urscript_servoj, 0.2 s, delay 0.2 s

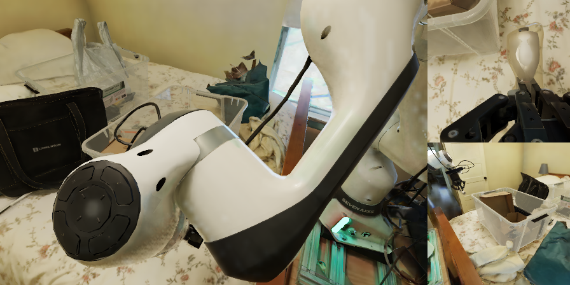R joints 40 15 15 -114 -27 107 -20, 375 356 282, 15 -48 -86, -99 -1 -17, 8. Camera 211 571 716, 32 -72 -62, -89 -45 5
servoj([0.7068, 0.2672, 0.2537, -1.9973, -0.4763, 1.8669, -0.3411])
rq_move(232)

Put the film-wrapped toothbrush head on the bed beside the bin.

servoj([0.7220, 0.3485, 0.2605, -2.0166, -0.5377, 1.9881, -0.3743])
rq_move(255)
